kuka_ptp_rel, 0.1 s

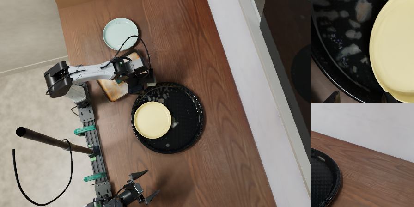R joints 1 0 1 -3 -17 -11, 236 -198 194, 96 29 -4, 29 -94 19, 91. L joints 3 82 52 -44 22 7, 293 212 110, 29 -34 -90, -14 -94 31, 33. Camera 266 -142 1458, 5 20 -98, 97 -26 0

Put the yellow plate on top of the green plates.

L: PTP_REL {A1 0.05, A2 -0.05, A3 -0.12, A4 0.09, A5 -0.13, A6 -0.03}
L: GRIP(34.2)
